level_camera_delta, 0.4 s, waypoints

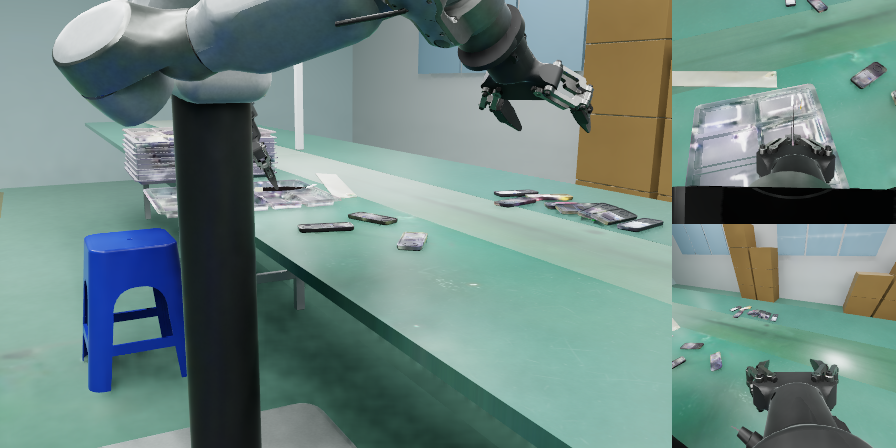R 267 60 817, 57 57 58, 73 -2 -69, 89. L -148 255 1589, 42 91 7, 17 0 -99, 6. Camera 300, 0 22 98, 100 0 0

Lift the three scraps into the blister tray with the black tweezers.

L502510500500500500494
